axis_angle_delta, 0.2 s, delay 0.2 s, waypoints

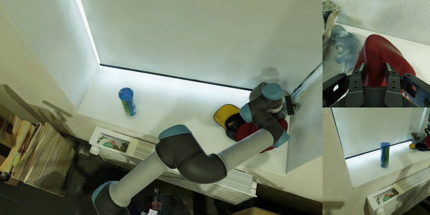R 517 -739 162, -6 -38 -92, -100 7 3, 34. Camera 5 -172 1293, 46 1 -89, 0 -100 -2

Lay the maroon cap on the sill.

position: 1.3 7.3 8.3; rotation: -0.38 -0.65 -0.66 0.7; gripper: 0.0
